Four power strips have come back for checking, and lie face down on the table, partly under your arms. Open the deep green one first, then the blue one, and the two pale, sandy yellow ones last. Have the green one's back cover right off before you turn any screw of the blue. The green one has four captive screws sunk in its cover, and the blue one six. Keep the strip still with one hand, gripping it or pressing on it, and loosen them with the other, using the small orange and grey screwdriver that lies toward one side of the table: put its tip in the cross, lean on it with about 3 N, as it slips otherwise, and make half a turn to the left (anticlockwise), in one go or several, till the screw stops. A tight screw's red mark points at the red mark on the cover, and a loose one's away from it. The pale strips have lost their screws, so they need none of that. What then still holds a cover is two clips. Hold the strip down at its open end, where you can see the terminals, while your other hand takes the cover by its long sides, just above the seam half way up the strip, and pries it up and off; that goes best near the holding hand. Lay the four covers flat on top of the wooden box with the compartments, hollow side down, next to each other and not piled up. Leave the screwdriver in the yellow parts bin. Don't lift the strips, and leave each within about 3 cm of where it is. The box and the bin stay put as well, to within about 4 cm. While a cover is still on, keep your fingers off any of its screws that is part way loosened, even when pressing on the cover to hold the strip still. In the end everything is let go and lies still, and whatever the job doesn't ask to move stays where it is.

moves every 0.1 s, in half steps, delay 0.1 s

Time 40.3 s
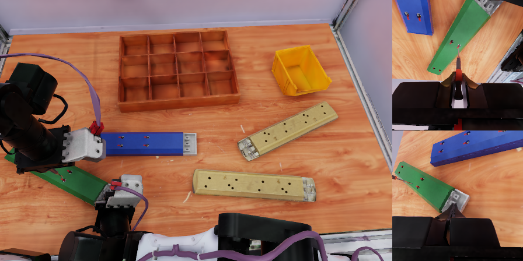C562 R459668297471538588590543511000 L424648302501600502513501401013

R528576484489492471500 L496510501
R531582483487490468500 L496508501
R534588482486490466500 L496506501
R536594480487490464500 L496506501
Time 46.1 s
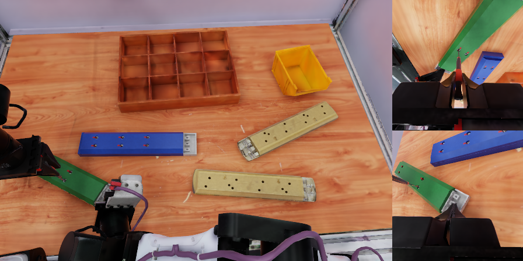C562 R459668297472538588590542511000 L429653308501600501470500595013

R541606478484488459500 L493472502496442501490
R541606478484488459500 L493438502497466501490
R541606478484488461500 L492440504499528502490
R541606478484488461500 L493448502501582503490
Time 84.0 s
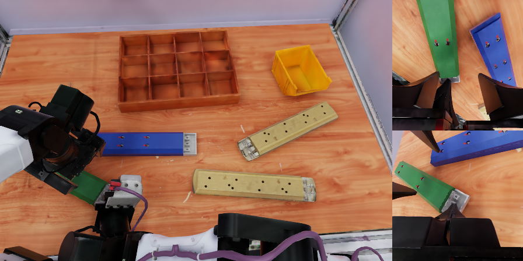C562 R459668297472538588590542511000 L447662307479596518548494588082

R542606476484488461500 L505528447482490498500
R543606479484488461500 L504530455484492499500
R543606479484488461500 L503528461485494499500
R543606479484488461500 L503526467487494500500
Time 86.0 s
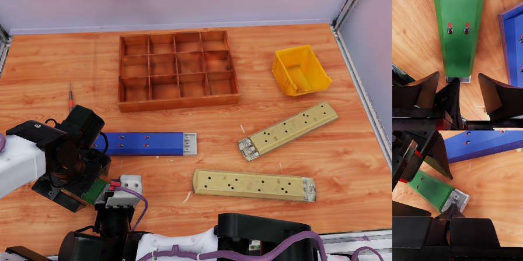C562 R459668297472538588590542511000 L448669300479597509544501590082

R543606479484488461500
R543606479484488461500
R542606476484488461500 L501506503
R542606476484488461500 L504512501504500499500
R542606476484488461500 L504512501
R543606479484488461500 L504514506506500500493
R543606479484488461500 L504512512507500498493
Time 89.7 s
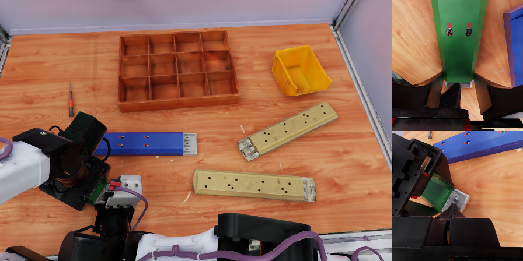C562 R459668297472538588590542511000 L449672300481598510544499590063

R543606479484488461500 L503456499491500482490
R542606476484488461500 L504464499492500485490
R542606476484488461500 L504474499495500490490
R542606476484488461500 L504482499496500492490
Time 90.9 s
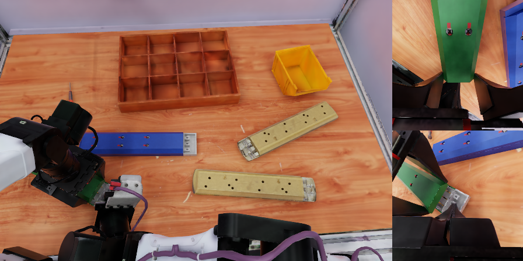C562 R459668297472538588590542511000 L449667300489599506544499590063

R543606479484488461500
R542606476484488461500
R542606476484488461500
R528560484489492475500 L499456504503500505490
R513514494493496489500 L499412504505500510490
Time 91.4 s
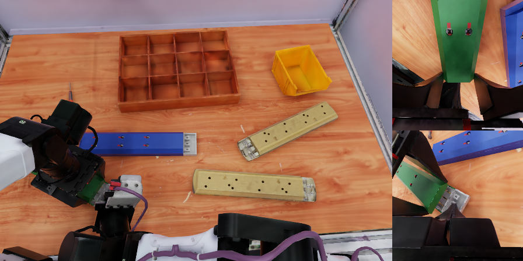C562 R459668297472538588590542511000 L449664300489599506544500590063

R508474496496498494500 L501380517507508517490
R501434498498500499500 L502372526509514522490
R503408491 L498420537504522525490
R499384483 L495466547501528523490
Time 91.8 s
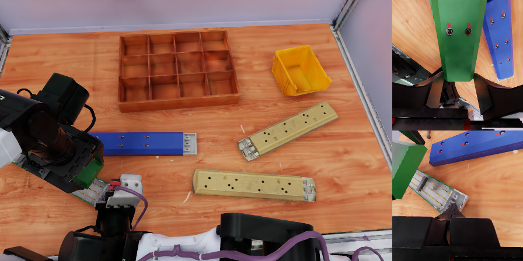C562 R461665296473539588591539511000 L453645305488598515549493587031

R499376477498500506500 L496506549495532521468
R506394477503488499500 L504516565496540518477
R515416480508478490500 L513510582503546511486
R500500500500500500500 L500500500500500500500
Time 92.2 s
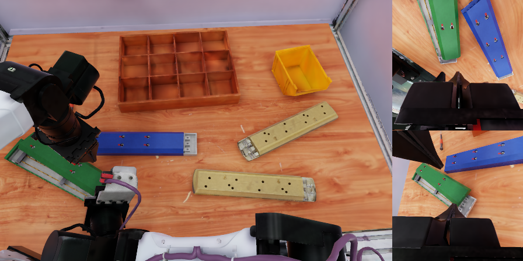C562 R461648295469537588590541515000 L454645313485598513562500578000

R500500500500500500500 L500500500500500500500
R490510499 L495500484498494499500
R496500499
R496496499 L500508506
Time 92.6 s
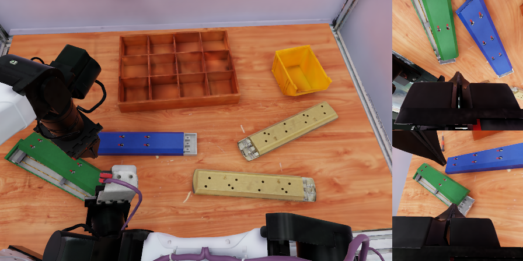C562 R461649295469537588590540515000 L454644311485598512562499579000

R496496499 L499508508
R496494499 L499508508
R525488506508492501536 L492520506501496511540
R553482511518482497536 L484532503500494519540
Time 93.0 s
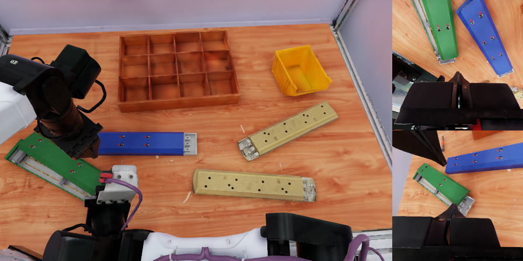C562 R462650295469536588591539516019 L454645311484598511561501579022

R563478513522480497530 L480534502501492522540
R562456516528474499500 L473544497499492527540
R549440523530470506500 L472548495500492532540
R547448522528470503500 L474546496501492530528
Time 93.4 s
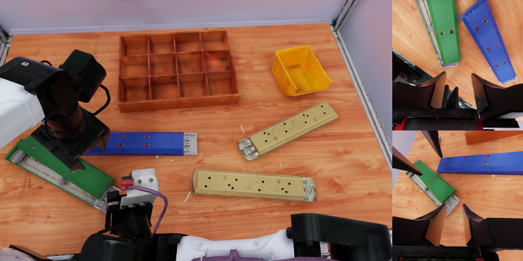C562 R476649296462529588590531529035 L451650311475596509558508581079

R552450522531468502500 L470548496501490530506
R549446518533464503500 L468548496502490532500
R546452513528466503500 L470544496503492530500
R550448515531466502500 L470548494503494530500
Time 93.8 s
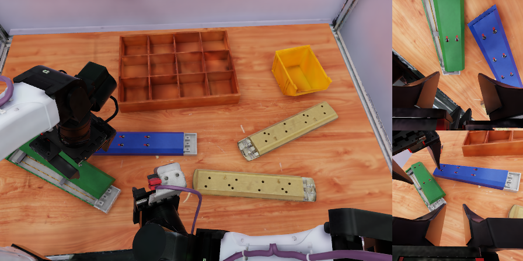C562 R486647299453521586588524542035 L449656311465594506554514583082

R544446513530464504500 L472548495504494527500
R546454509531464502500 L472548495503494524500
R526460504524472504500 L478536497504496520500
R515460501521474505500 L482530496503498516500
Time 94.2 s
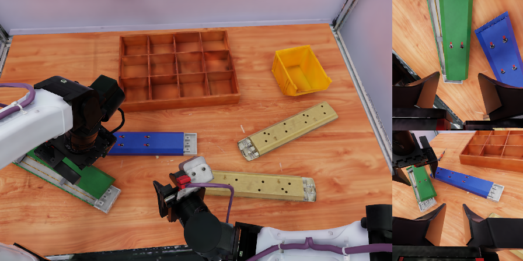C562 R495643301443512582582517554035 L446662310457590504550519585082

R511464497520474504500 L487526496504500512500
R521472501518476502500 L487526494503500511500
R521472501518478502500 L487526494503502509500
R511474497516480503500 L487522494503502509500
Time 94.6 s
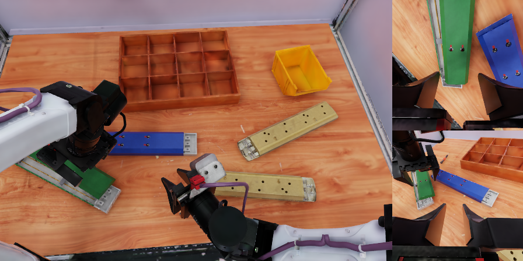C562 R499641303438508578578513561035 L446665310457590505549519585082

R508476494514482503500 L487520494501502509500
R508478494514482503500 L487518494501502509500
R512478496514484503500 L487518494501502509500
R513480498513484504500 L486520491501502511500
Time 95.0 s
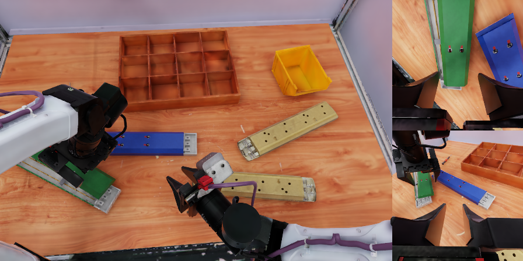C562 R501640303435506576576510564035 L446666310457590506549518585082

R508480496511486504500 L486516491501502511500
R500482494509488505500 L487514494501502511500
R496482492507488504500 L487510494501502511500
R496484492507490504500 L488510492501502511500
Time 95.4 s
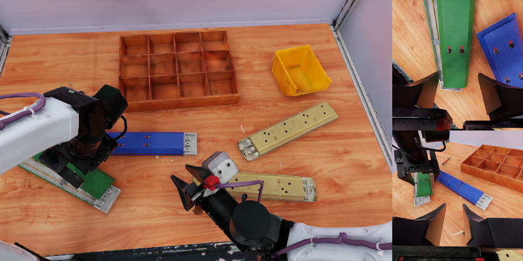C562 R502639303433505574574509566035 L446667310457590506549518585082

R496484494507492504500 L488510492501502511500
R497486495505492504500 L488510492499502510500
R499488496505494504500 L490508492499502508500
R499490497503496503500 L492504497
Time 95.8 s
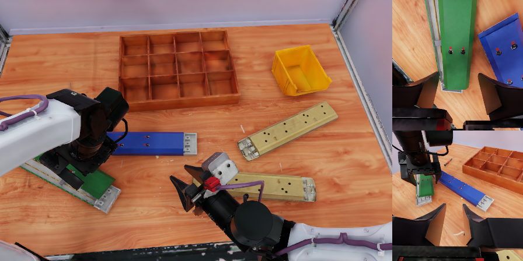C562 R502638302431503573572509568035 L445668309454588506549520585082

R499494497 L494502498
hold
hold
hold
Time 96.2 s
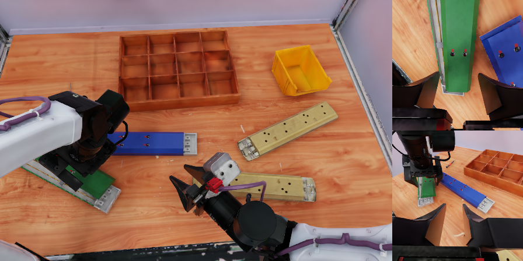C562 R501637302431501572572509569035 L444669309452588506549521585082

hold
L503506497501500496500
L503514492502502494500
L503516491502502494500
L506514496502502494500
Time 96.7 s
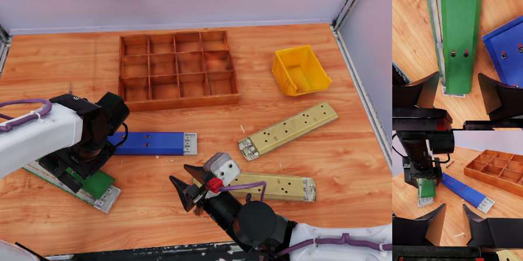C562 R501637302431501572572509569035 L443672307452588505548522585082

L510510501504502493500
L509510503504502493500
L508510501502502494500
L508508503502502494500
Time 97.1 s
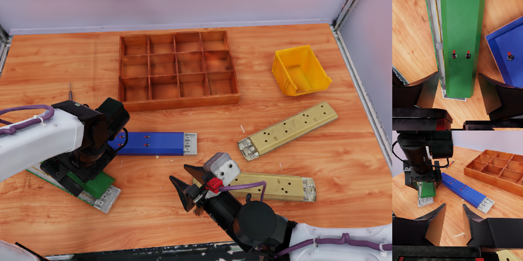C562 R501637302431501572572509569035 L443673307452588506549520585082

L508504503502502494500
L506502500
L506500500
L506498500
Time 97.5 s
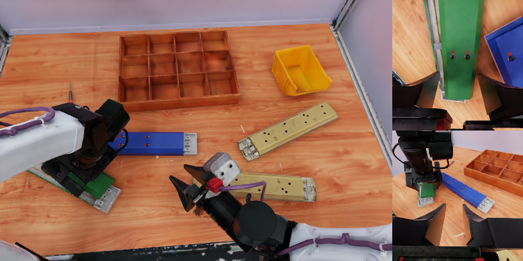C562 R501637302431501572572509569035 L443674308453588507549519585082

L506498500
L505498497
L505498497
L505498497
L504498499
L504498499
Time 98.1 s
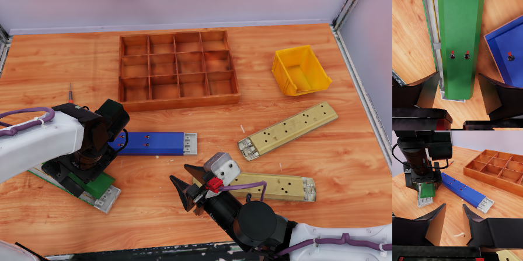C562 R501637302431501572572509569035 L444674307454588507549519585082

hold
hold
hold
hold
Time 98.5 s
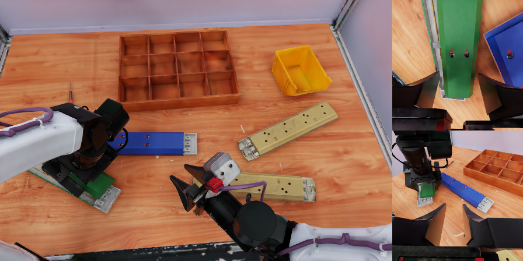C562 R502637302431502572572508569035 L444674307455589507550519585082

hold
L499500502500500500460
L500500500500500500460
L500500500500500500460
